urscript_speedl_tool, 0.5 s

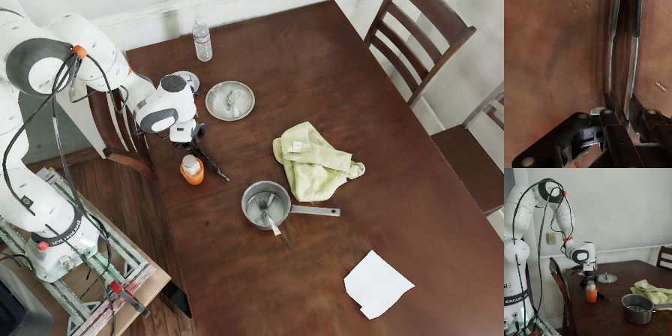R -217 1103 648, 0 100 0, 73 0 68, 20. Camera 1123, 0 89 45, 100 0 0

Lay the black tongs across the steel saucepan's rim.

speedl(in_tool([-0.002, -0.003, -0.002, 0.02, 0.00, 0.00]), a=5)
rq_move(255)
